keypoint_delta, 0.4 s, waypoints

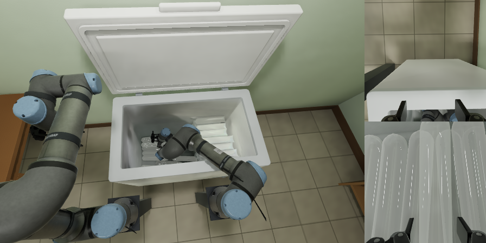R -156 1604 430, -28 96 -7, -6 5 100, 56. L -434 778 228, 0 100 0, -10 0 99, 64. Camera 1688, 5 92 39, 100 -5 0

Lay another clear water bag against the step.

R517441506499499492496500508 L500500500500500495500500504
